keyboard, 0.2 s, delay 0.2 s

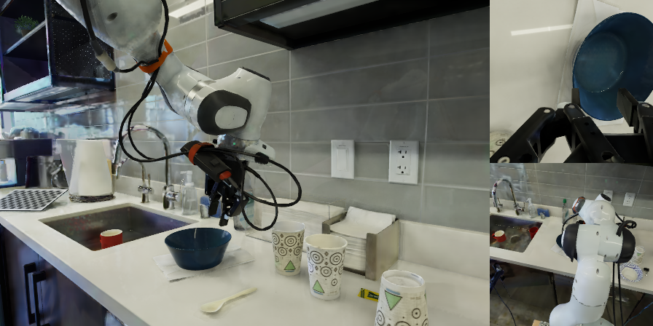R -68 199 745, -26 92 29, -62 -39 69, 39. Camera 343, 0 10 100, 100 2 0

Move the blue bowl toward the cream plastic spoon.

> d1 f20 x14
